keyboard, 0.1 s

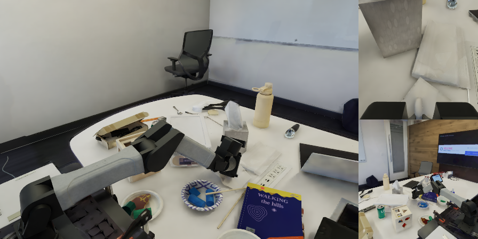R 208 637 768, 44 54 72, 85 0 -52, 7. Camera 656, -1 45 90, 100 2 0

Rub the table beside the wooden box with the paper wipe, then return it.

> f1 z40
